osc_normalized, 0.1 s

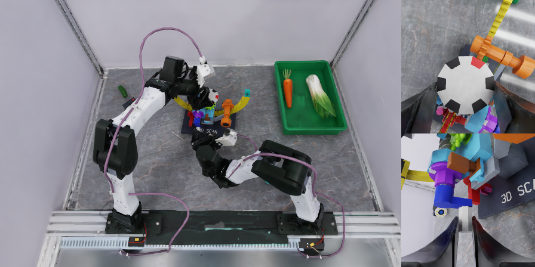R 322 74 99, 99 9 -14, -7 -54 -84, 15. L 429 35 184, 29 -82 -49, -94 -34 2, 70. Camera -149 24 948, 48 4 -88, 1 -100 -4

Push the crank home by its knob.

[-0.003, 0.001, 0.000, 0.000, 0.000, 0.000, 1.00, 0.000, 0.000, 0.000, 0.000, 0.000, 0.000, -0.68]
